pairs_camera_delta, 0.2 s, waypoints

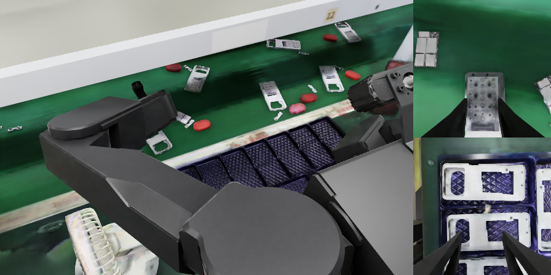R 133 262 679, -40 71 58, -39 -71 59, 51. L -179 -43 940, -30 18 94, 84 -41 35, 37. Camera 747, 0 -64 -77

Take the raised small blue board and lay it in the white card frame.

R: position x=+2 y=+5 z=+4 rotation rx=+0.4 ry=-0.2 rz=-0.6 grip=+2 | L: position x=+5 y=+4 z=+4 rotation rx=-0.5 ry=+0.2 rz=-0.3 grip=-4
